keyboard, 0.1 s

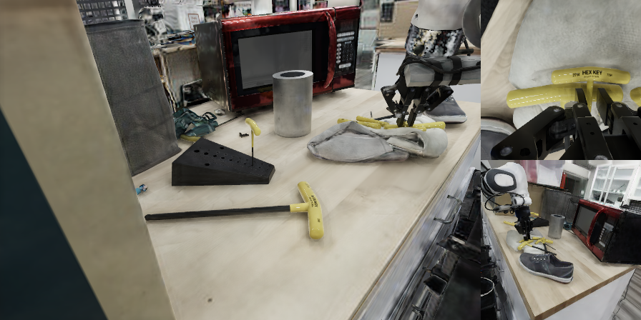R 359 254 597, 6 96 27, -98 1 18, 18. Camera 303, -4 47 88, 100 9 0

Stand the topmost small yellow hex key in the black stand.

> x2
